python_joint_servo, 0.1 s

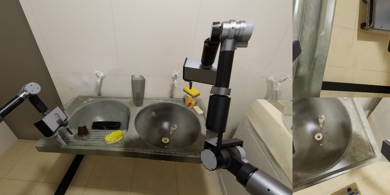R joints 165 -114 -80 -81 -44 123 7, 677 -242 385, 45 -21 -87, -42 -91 0, 82. L joints -136 -58 124 -75 -73 103 57, 636 426 109, -16 -42 -89, -97 -9 22, 82. Torso joints 549. Base. Camera 139 0 704, 83 0 -56, 0 -100 0
right.servo_j([2.885, -1.992, -1.396, -1.410, -0.760, 2.147, 0.127])
right.gripper.move(0.082)
left.servo_j([-2.367, -1.020, 2.157, -1.308, -1.277, 1.792, 0.996])
left.gripper.move(0.082)
torso.move(0.549)
base.move(0.000, 0.000, 0.000)

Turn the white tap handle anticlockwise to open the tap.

base.move(0.008, -0.005, 0.007)
